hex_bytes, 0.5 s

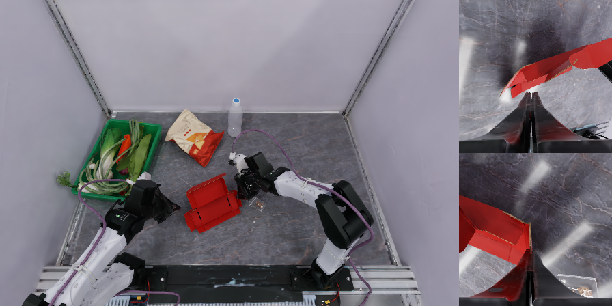R 51 929 443, -57 78 24, 68 29 67, 1. L -164 859 366, 32 73 61, 69 -62 38, 0. Camera 981, 1 83 56, 100 -2 0

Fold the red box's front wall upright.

7587917167B2BDB65DFFF8098017FF800800800FFF
